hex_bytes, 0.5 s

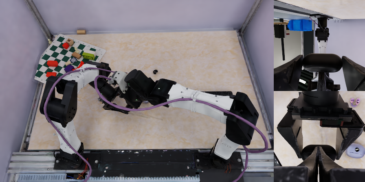R -69 804 377, -62 73 30, 47 3 88, 0. L -64 839 375, 69 59 -42, 50 2 86, 69. Camera 960, -3 88 47, 100 4 0

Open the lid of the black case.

81780B7247F480981DFFF800800800800800800AE8
